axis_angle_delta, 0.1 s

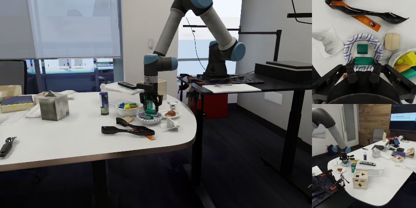R 515 305 67, 1 0 -100, 79 -61 1, 57. Camera 712 1554 478, -17 -94 -29, -98 18 -1

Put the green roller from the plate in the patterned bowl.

position: -0.1 0.0 -0.5; rotation: 0.28 0.65 0.71 0.1; gripper: 1.7
